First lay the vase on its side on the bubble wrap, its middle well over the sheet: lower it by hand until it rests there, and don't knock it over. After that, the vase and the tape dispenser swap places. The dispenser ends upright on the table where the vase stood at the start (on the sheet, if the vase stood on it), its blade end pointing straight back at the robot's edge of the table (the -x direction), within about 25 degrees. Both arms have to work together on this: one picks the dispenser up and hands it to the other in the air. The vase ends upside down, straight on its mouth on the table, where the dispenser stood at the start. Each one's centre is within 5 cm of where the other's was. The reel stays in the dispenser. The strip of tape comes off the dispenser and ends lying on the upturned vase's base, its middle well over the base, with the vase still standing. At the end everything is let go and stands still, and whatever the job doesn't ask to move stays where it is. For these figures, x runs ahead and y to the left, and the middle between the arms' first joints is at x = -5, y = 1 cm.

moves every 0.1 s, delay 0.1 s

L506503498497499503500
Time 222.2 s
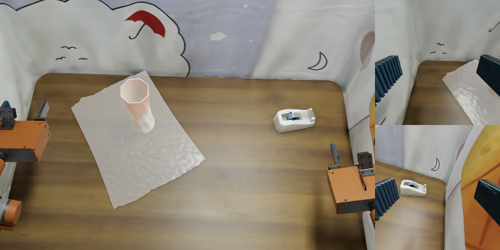C566 R599709333504538592596472507089e616702191 L400708357502540592600497499089e398715220

R498499499 L508503497495497506500
R498499499 L521506494491494509500
L530510491488492514500
L542513491490494513500
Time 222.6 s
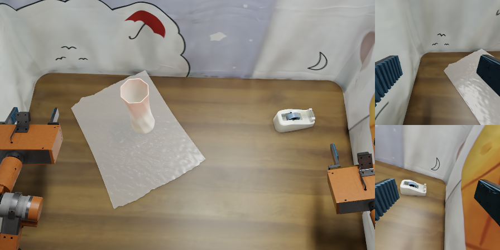C566 R599709333504538592596472507089e616702191 L409712353488551585599514506089e414715222

L548516490491495511500
L550519490495496508500
L551521491499498505500
L549522492504501502500e504494477
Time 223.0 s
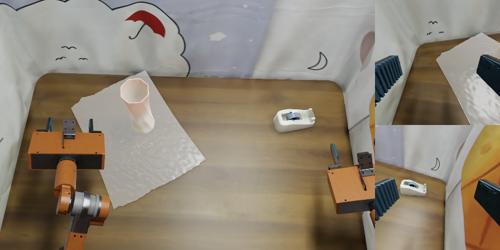C566 R599709333504538592596472507089e616702191 L431720348476555580595528510089e435711218

L548521494509502499500e487499477
L546522496513504496500
L542520497517505493500
L538518498517506492500
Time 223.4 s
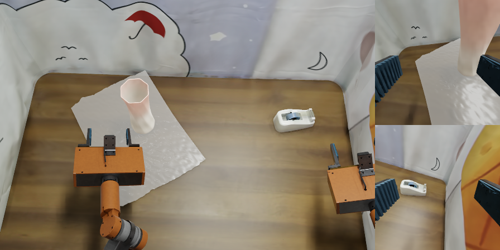C566 R599709333504538592596472507089e616702191 L454728346485539591598517509089e431710211

L531517499517506492500
L524513501516506493500
L518508503514505494500
L510504503510503496500
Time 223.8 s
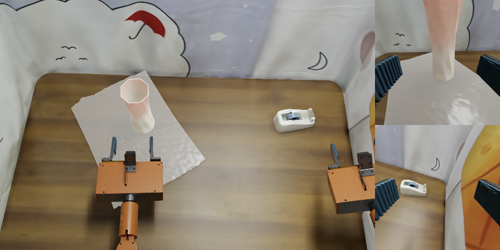C566 R599709333504538592596472507089e616702191 L466734345496519598600502504089e419713213

L505503503506502498500
L500502502
L498500503
L497499502
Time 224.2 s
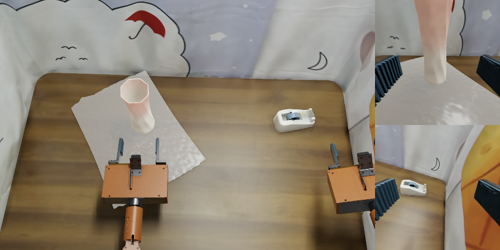C566 R599709333504538592596472507089e616702191 L468735345499514599600500501089e414715218

L497499502
L496499502
L496499502
L498500501
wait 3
L498500510
L496501519
L493500533
L492501544500499500500
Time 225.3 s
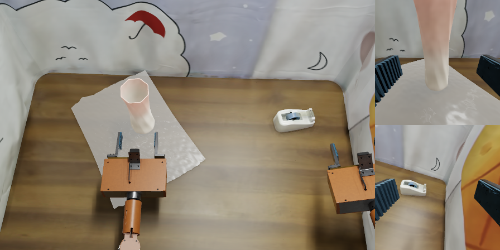C566 R599709333504538592596472507089e616702191 L466735353499514599600500501089e414716223

L494501542
L497503538
L498502533
L498501529
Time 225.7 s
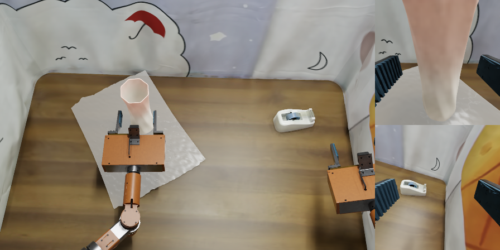C566 R599709333504538592596472507089e616702191 L465737369498513599600500502089e416717236

L499501519
L499499512
L500499505500500500460
L500500501500500500460
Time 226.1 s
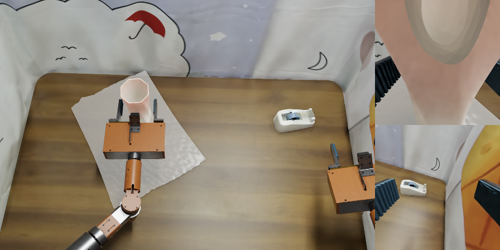C566 R599709333504538592596472507089e616702191 L465737375498513599600500502078e417717242

L500500500500500500460
L500500500500500500460
L500500500500500500460
L500500500500500500460
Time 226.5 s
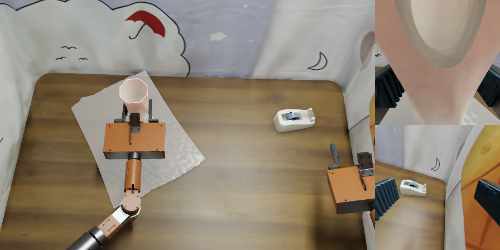C566 R599709333504538592596472507089e616702191 L465737375498513599600500502061e417717242

L500500500500500500460
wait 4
L500489500
L500479500
L497482491497501492490
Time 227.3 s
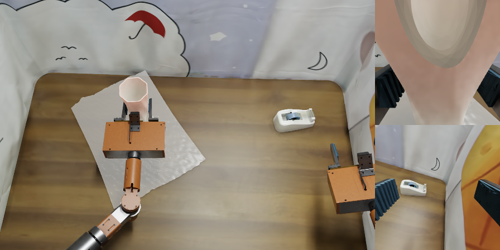C566 R599709333504538592596472507089e616702191 L465733376498513599600501502061e418717239

L494487484494503485490
L492495479490504483490
L491501477488504482490
L491504476486504483490
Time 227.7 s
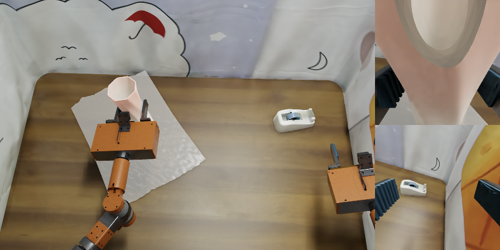C566 R599709333504538592596472507089e616702191 L461730368508528596597476499061e416717230

L492503477485504485490
L493502478483504487490
L493503479482503489490
L494504482481502491490
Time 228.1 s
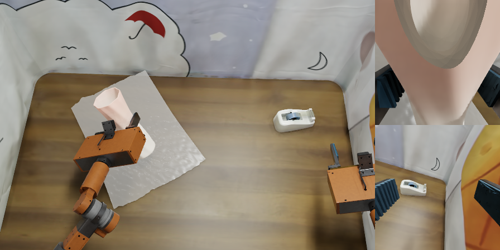C566 R599709333504538592596472507089e616702191 L457733358520550584590457504061e408717230

L494506483480501493490
L495506485480500494490
L496507485479499495490
L496508487479497497490
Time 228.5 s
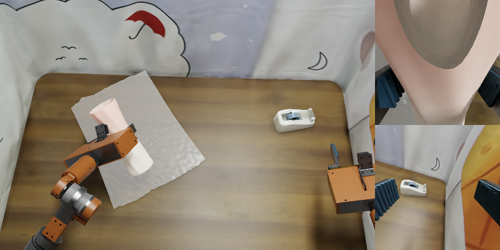C566 R599709333504538592596472507089e616702191 L455737349525573564586453519061e405718240

L496507490479496499490
L498507491479495499490
L498507493480493500490
L498509493480492501490
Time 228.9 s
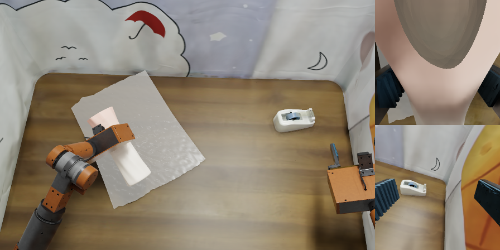C566 R599709333504538592596472507089e616702191 L453741344521590538584463540061e414716254

L499509494480492501490
L500510494481491502490
L500510494481490502490
L500510495481489502490
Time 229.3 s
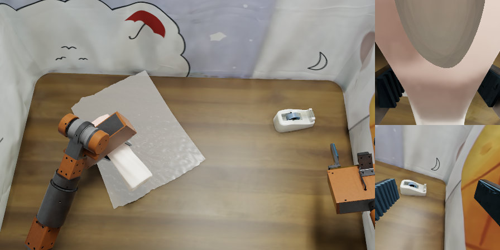C566 R599709333504538592596472507089e616702191 L452746340514598511578482560061e424712267

L500510495481489503490
L501513497486491502490
L501516499491494502490
L500514499496497501490
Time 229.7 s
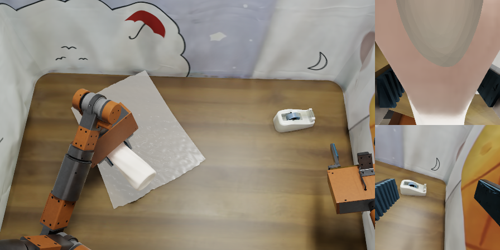C566 R599709333504538592596472507089e616702191 L452752339509599491569500572061e430708274

L500512499
L500506499
hold
hold
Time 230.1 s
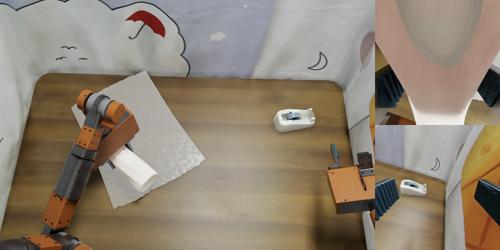C566 R599709333504538592596472507089e616702191 L452754339509599491569500572061e430708274

hold
L500501500
L500503500
L500504500
L500503500
L500503500
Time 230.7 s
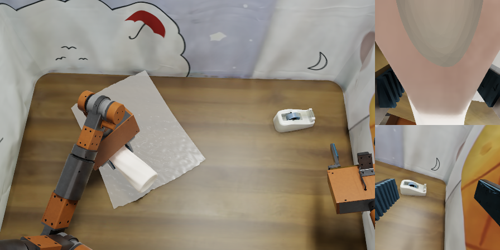C566 R599709333504538592596472507089e616702191 L452755339509599491569500572061e430708274

L500504500
L499505500
L499504500
L500503500
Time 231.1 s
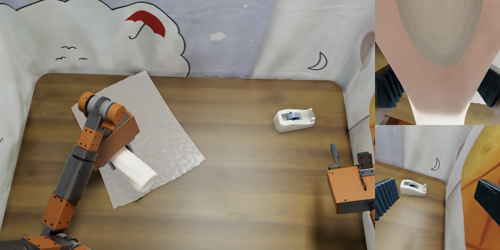C566 R599709333504538592596472507089e616702191 L452757339509599491569500573061e430709273

L500504500
L500505500
L500503500
L500503500
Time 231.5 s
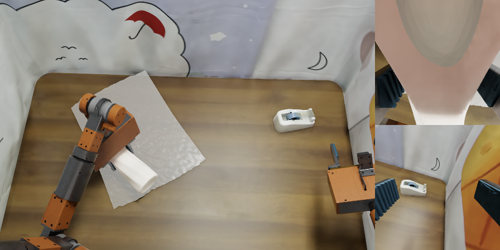C566 R599709333504538592596472507089e616702191 L452759339509599491569500573061e430709273

L500504500
L500504499
L500503499
L500503500
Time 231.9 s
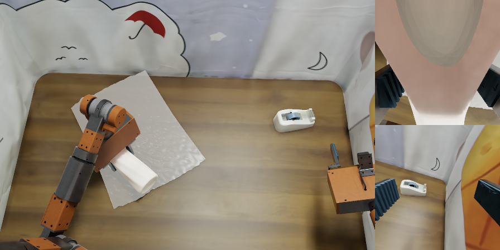C566 R599709333504538592596472507089e616702191 L452760339509599491569500573061e430709273

L500504500
L500505500
L500503500
L500500500
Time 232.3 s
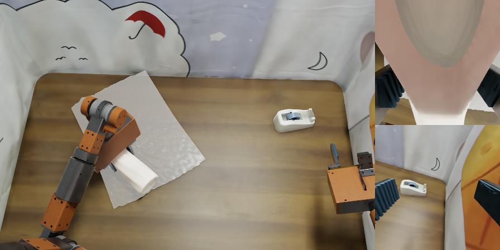C566 R599709333504538592596472507089e616702191 L452761339509599491569500573061e429709272

hold
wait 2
L500500499500500500528
L500500499500500500528
L500500500500500500523
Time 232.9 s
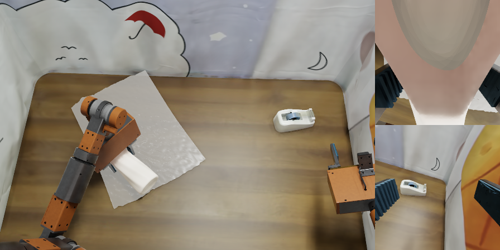C566 R599709333504538592596472507089e616702191 L452761339509599491569500573077e429709272

L500500500500500500511
hold
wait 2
R493507501498500496500 L499487501
R486513502496500492500 L498474502
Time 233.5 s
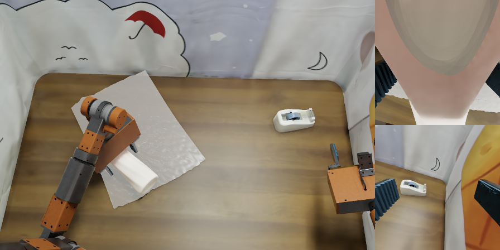C566 R598710333505539592595469508089e613703194 L452760338509599490569501573088e430708274

R478520506491497488500 L497459505
R472526509486495484500 L495447507
R472523513485492484500 L499466507
R475519516485491486500 L504488505
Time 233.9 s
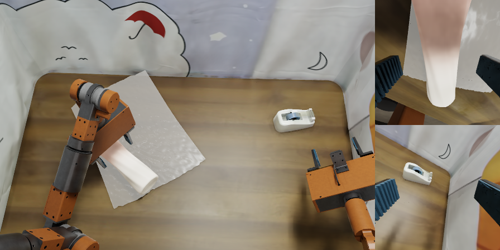C566 R588721336508556583585453523089e606711207 L451742341509599492569500573088e433706278

R480517516484489488500 L503497502
R482513519484488489500
R485512519484487489500
R486511519484486490500
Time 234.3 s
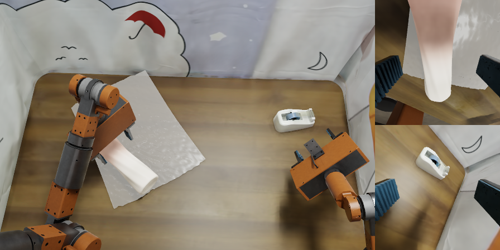C566 R580729343506575566569449551089e604715233 L451742341509599491569500572088e433705280

R489509520485486490500
R489508520485485491500 Le494501501
R490507520485485491500 Le494501501
R493507521485485491500
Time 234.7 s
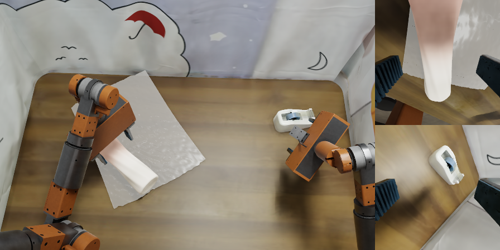C566 R576734350505588547548457576089e604713258 L451742341509599491568500573088e433705280

R493506521485484491500
R493505520485484491500
R494504520486484492500
R494504520486483492500
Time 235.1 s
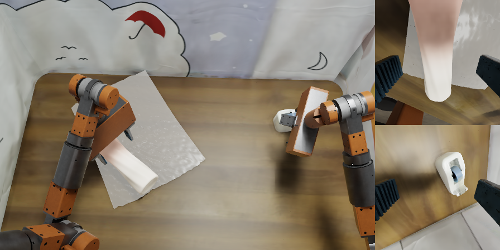C566 R573737358507596526522473594089e602705280 L451742341509599491569500573088e433705280

R495504520486482492500
R496504520487482492500
R497503519489485493500
R497502516490486494500
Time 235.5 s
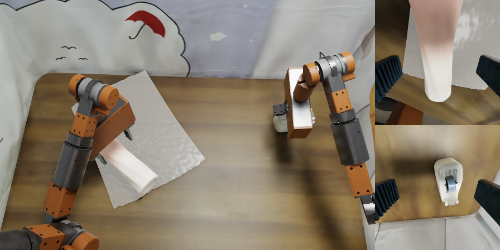C566 R572740365513599509494492600089e599696295 L451742341509599491568500573088e432705280

R498500510493491495500
R498499507496495497500
R499499504498497499500
hold
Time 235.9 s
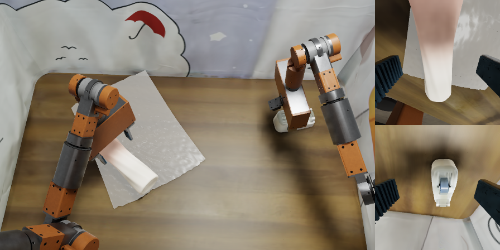C566 R571740368517598502484501599089e596691302 L451742341509599491568500573088e432705280

hold
hold
hold
hold
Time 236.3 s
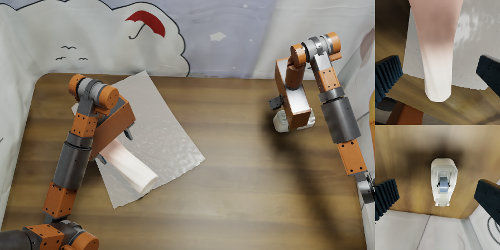C566 R571740368517598502484501599089e596690302 L451742341509599491568500573088e432705280

hold
hold
hold
hold
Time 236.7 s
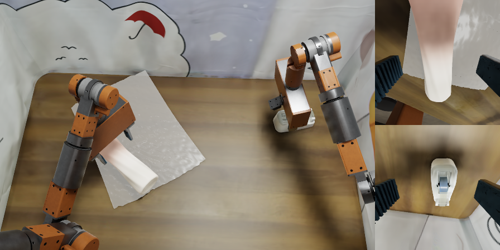C566 R571740368517598502484501599089e596690302 L451742341509599491568500573088e432705280

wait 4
R502510504
R505520509
R508531508501500500500
R509539506
R508537502
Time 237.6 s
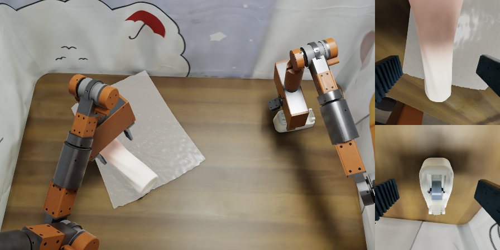C566 R574752372517599504483499599089e596692301 L451742341509599491568500573088e432705280

R506531500
R504521499
R503512500
R501505500500500500460
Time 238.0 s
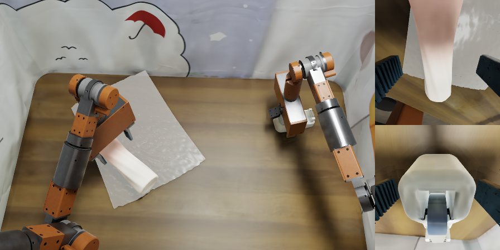C566 R576762372517598503484500599089e596693299 L451742341509599491568500573088e432705280

R500501499500500500460
R500500500500500500460
R500500500500500500460
R500500500500500500460
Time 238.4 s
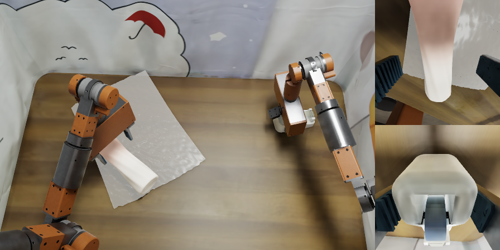C566 R576762373517598503484499599055e596694299 L451742341509599491568500573088e432705280

R500500500500500500460
R500500500500500500460
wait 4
R500489500 L506497501501504501500
R500477500 L512493501503508502500
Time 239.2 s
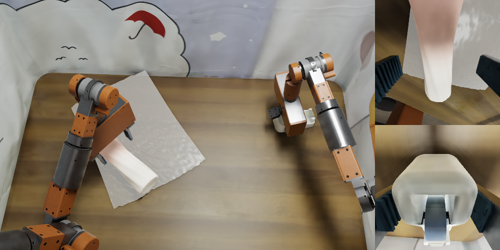C566 R576761371518598502483501599055e595693299 L452742341508599491570500572088e433705280

R493476497500508500490 L522488501505514502500
R485479494500516500490 L530485501506519503500
R478485491500520500490 L533484501507521503500
R475490491501522501490 L533485501506521503500
